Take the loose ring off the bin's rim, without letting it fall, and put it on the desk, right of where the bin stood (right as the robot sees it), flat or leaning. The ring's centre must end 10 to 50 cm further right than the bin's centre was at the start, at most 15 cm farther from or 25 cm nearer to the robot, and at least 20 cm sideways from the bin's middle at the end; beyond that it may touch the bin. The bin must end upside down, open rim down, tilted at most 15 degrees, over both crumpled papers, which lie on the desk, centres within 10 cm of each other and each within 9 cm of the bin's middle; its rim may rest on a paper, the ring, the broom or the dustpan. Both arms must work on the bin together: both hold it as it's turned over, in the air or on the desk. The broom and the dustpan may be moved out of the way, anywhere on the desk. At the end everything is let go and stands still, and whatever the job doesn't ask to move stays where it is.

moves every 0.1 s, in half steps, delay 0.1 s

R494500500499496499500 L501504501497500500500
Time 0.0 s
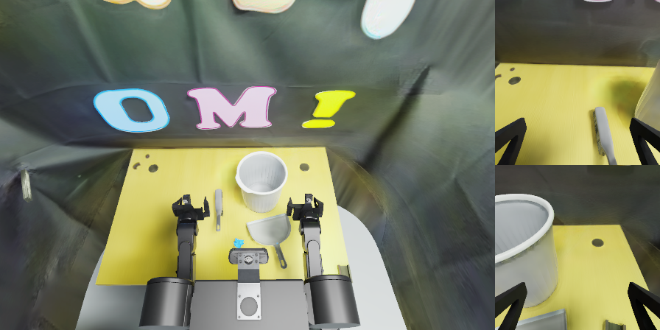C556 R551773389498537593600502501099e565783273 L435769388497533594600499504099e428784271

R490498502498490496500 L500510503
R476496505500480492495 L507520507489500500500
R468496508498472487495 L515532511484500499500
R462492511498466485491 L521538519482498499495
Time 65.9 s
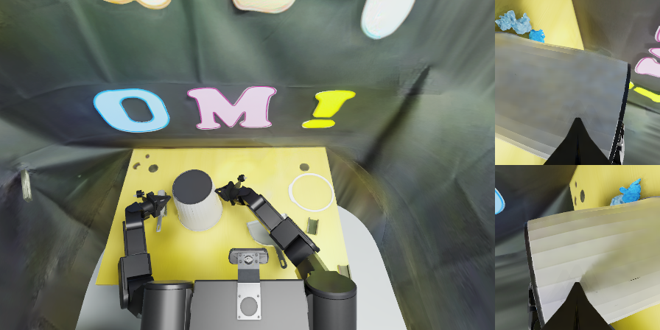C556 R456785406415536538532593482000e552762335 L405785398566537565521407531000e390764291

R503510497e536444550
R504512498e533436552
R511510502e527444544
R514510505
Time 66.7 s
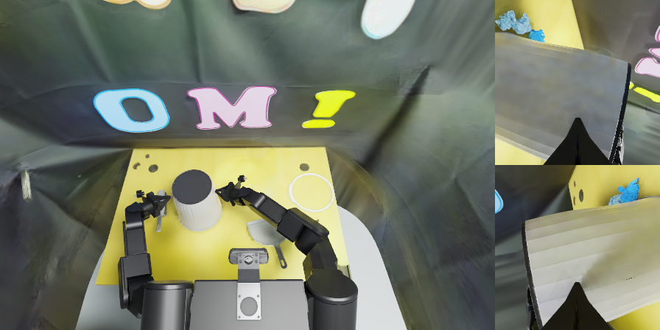C556 R456786406415537538532593482000e558752344 L405785398566537565521407531000e390764291

R503498503
hold
hold
hold
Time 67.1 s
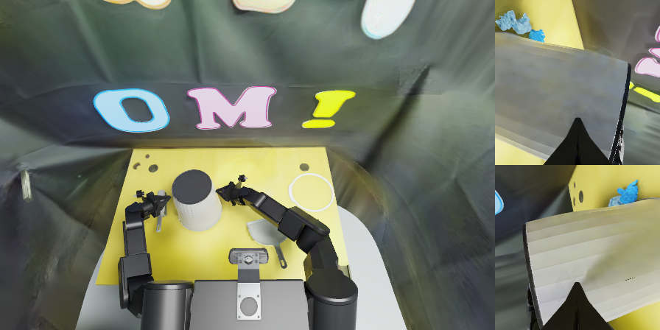C556 R456786406415537538532593482000e559751345 L405785398566537565521407531000e390764291

hold
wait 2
R496502510 L500508508
R492504520 L501514517
R482508519500506497500 L509516519497494500500
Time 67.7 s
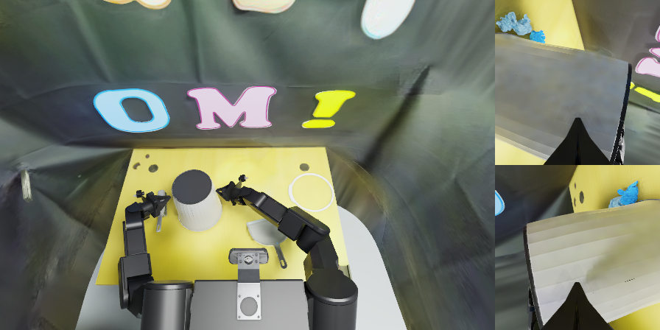C556 R457786407415537539532593482000e558751345 L404786398566537565521407531000e390764291

R469506510500514497500e457534479 L519506520499490501500
R450496489e451542471 L530498512
R447492478493502513500 L533492506
R465500476494498503500 L528484502
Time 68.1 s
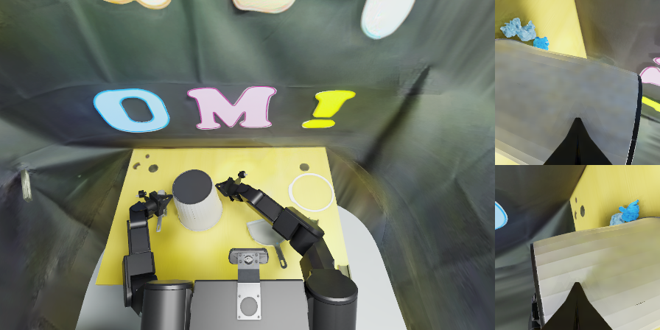C556 R455785413419537546533593482000e554753344 L406789402561539569520408534000e392766292

R466492474494496503500 L534472501
R461464472496496504500e474524481 L537452501504506498500
R454440471497494506500e472522483 L537438501504506498500
R442414474501496514500 L530426509506506500500
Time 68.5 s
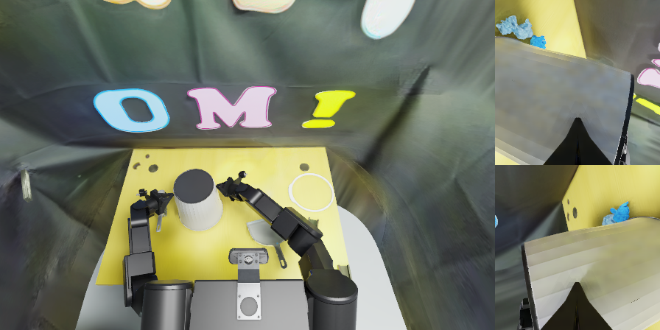C556 R456785413423543546537590478000e553753343 L408785402560541569520409536000e392766293

R435404476503492514500 L523416516507506501500
R423410495503496514500 L512422543508504500500
R419412520506500514500 L508430565511504500500
R415434533505502513500 L506466573507502498500
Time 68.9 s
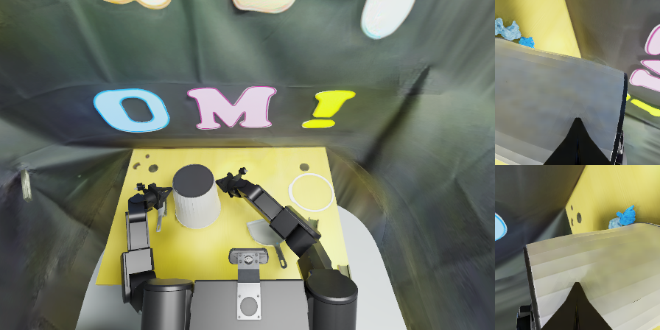C556 R456778416425543550535590475000e550753344 L407774406559541570521409536000e391763296

R418462533503504511500e414478516 L510500572501502499500
R420496522500502508500e415486506 L515532560498502496500
R426514513498502509500 L522544553498502493500e532498554
R435532500500498506500 L534566534497504492500
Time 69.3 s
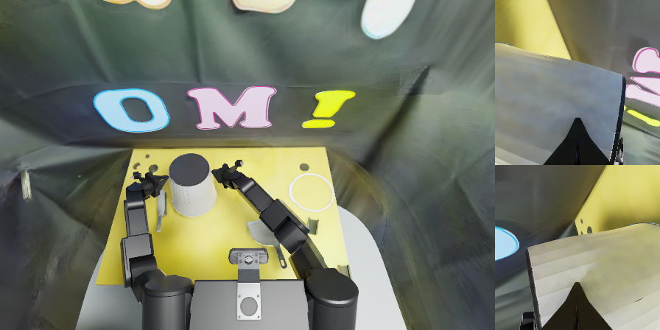C556 R451777427428541556531591474000e541749347 L402773418556540573522408533000e391759307

R439540490500494506500 L542572522498506490500
R444526478499492507500 L533556509498506490500
R448508474500492506500 L524534506498506493500
R462504473500490506500 L519518506500506494500
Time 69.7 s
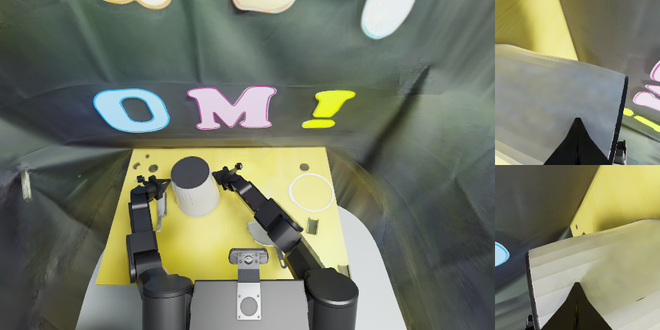C556 R450786430429540558529592473000e535748347 L401785420556540573521408534000e394760310

R473510473499490504500 L509522505498506496500
R486510476499492501500 L500522500497504494500
R501506482 L487518496496502496500
R521502486 L469508493
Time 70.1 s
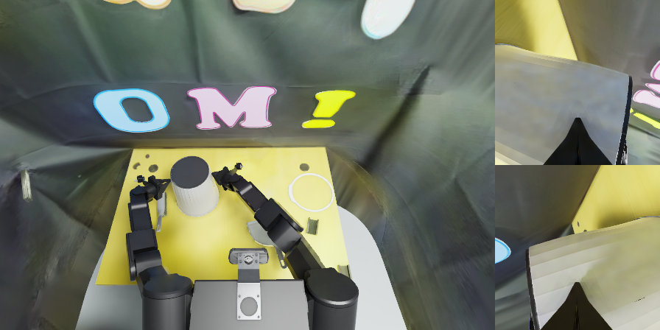C556 R450786430427539556529592475000e536748347 L401787421558539572521408533000e394758312

R535498489 L450498495
R555488485499500501525 L432470489500498500525
R559476478497500503525 L423452480500498500525
R538434465502496507540 L440422474501498501540
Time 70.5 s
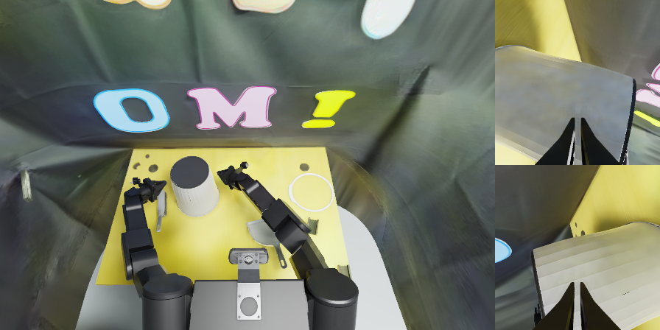C556 R459784429427540555531592474014e544750347 L394787418560540570520408535014e391756311

R523404464503498506540 L455396472504498501540
R497418470506496508532 L479420481510502504532
R484456479506494508514 L490470488506502503514
R487496485 L498502493
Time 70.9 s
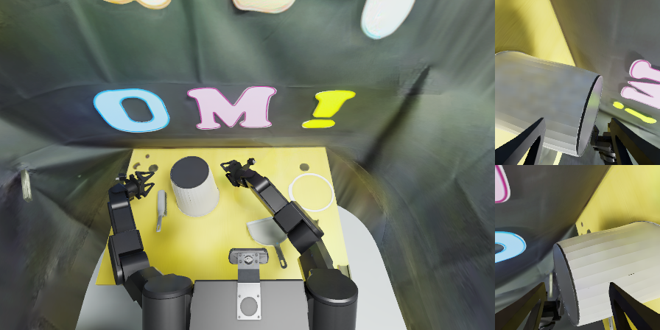C556 R465772426426539556530592476063e554751345 L386772415559539571521408533063e385753307

R492506488 L501506493
R494506489 L500506494
R494506489 L500506494
R494506489 L498504496
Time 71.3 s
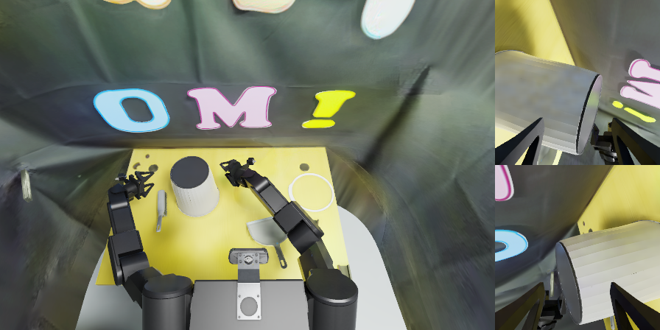C556 R465771426426538556530592476064e554752345 L386773415559539571520408533064e385753307

R494504492
R496500496
R499496499
hold
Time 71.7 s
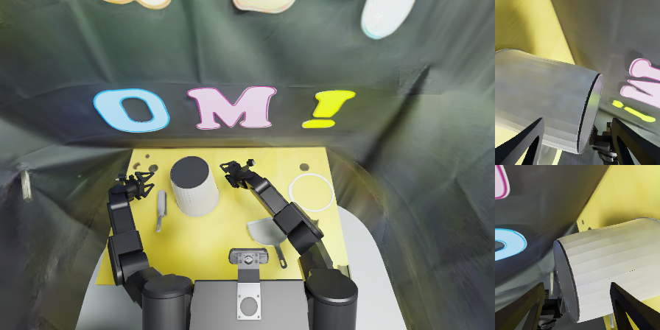C556 R464772425426538555529592475064e554752344 L386773414559538571520408533064e385753307

hold
hold
hold
hold
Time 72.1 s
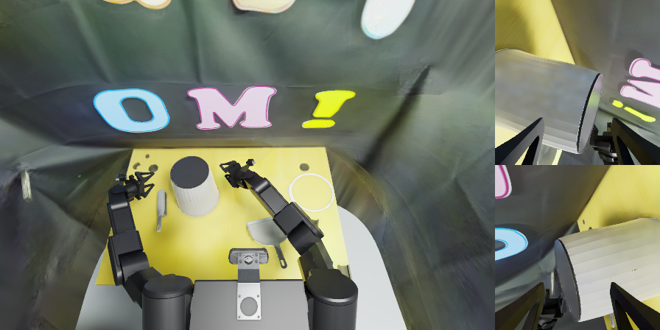C556 R464772425426538555529593476064e554752344 L386773414559538571520408533064e385753307

hold
hold
hold
hold
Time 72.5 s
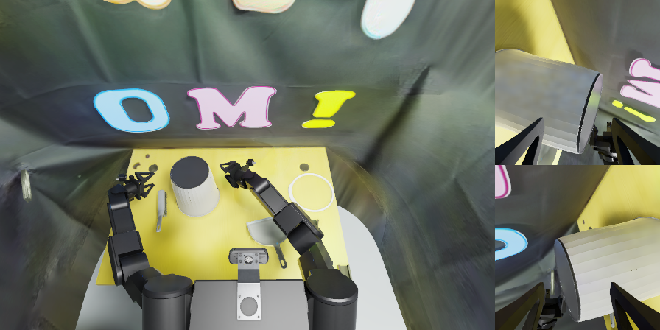C556 R464772425426538555529593476064e554752344 L386773414559538571520408533064e385753307

hold
hold
hold
hold
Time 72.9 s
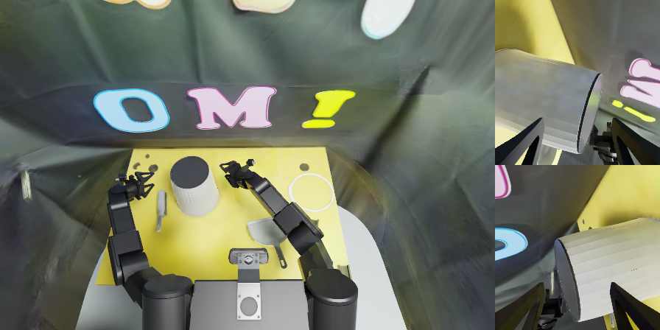C556 R464772425426538555529592476064e554752344 L386773414559538571520408533064e385753307

hold
hold
hold
hold
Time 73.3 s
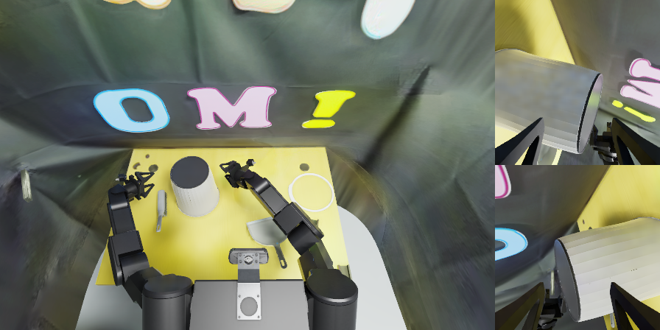C556 R464772425426538555529592476064e554752344 L386773414559538571520408533064e385753307

done
